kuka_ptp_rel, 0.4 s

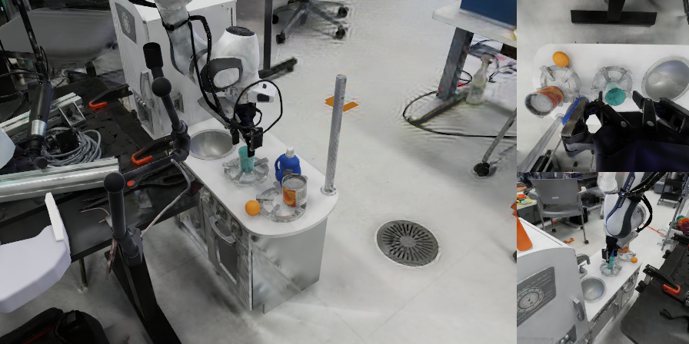R joints -1 66 0 -97 -4 162 -1, 603 1 91, -1 0 -100, -8 100 0, 70. Camera 85 -890 865, 41 65 -64, 84 -54 0

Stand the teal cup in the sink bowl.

PTP_REL {A1 -0.04, A2 2.01, A3 -0.02, A4 1.78, A5 -0.01, A6 0.23, A7 -0.03}
GRIP(70.2)
